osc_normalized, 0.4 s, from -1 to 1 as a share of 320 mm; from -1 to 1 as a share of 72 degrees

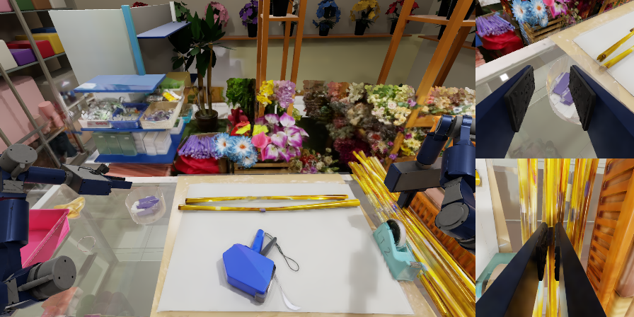R 643 -537 89, 7 -12 -99, 4 -99 12, 7. L 706 415 130, 59 -48 -65, -58 -81 8, 36. Base. Camera 111 1 659, 81 2 -58, 1 -100 -2

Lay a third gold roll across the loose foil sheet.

[0.000, 0.012, 0.073, 0.000, 0.000, 0.000, 1.00, 0.000, 0.000, 0.000, 0.000, 0.000, 0.000, 0.16, 0.000, 0.000, 0.000]
